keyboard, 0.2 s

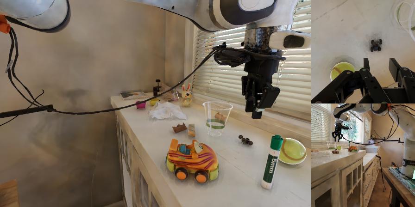R 276 145 410, 8 99 12, 9 -13 99, 38. Camera 263, 0 28 96, 100 1 0

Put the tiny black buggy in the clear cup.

> d1 f4 s1 i1 e1 j1
